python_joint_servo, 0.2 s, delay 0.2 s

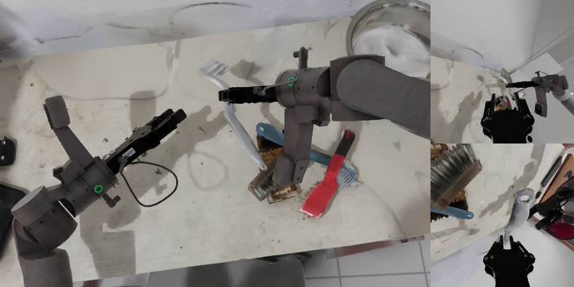R joints 89 51 -101 -106 -35 -25 29, 455 -33 163, 34 60 -72, -17 79 58, 17. L joints 12 4 -6 -117 -55 57 -20, 423 68 168, 61 -79 -8, -39 -39 83, 53. Camera 147 -5 850, 31 0 -95, -7 -100 -3
right.servo_j([1.553, 0.885, -1.757, -1.853, -0.611, -0.430, 0.503])
right.gripper.move(0.017)
left.servo_j([0.203, 0.065, -0.106, -2.040, -0.968, 0.990, -0.355])
left.gripper.move(0.053)

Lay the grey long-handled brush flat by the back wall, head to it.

right.servo_j([1.401, 0.920, -1.723, -1.838, -0.672, -0.194, 0.241])
right.gripper.move(0.000)
left.servo_j([0.237, -0.063, -0.158, -2.009, -1.288, 1.049, -0.144])
